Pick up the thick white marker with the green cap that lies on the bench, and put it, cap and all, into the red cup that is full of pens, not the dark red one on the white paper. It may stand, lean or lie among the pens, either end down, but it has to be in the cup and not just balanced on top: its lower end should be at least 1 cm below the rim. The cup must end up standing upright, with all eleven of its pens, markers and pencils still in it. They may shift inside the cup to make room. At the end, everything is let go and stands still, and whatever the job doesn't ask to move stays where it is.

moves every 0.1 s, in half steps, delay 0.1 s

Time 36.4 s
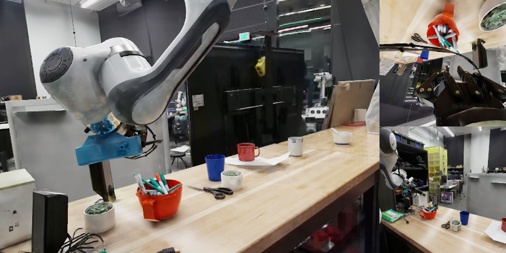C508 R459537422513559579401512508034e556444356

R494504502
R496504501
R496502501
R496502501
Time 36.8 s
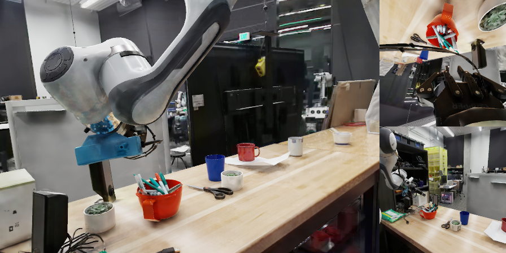C508 R459537422513560579401512507034e556444356

hold
hold
hold
hold
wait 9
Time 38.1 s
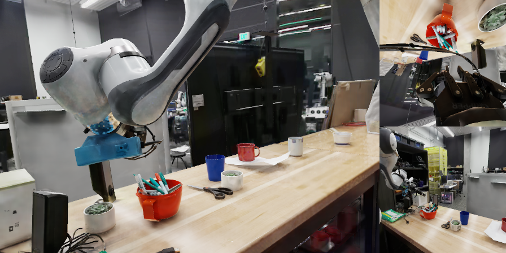C508 R458537422513560579401512507034e556444356

hold
hold
hold
hold
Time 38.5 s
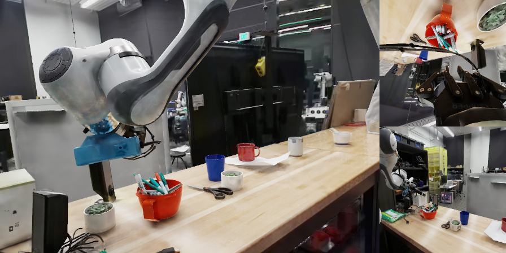C508 R458537422513560579401512507034e555444356

done
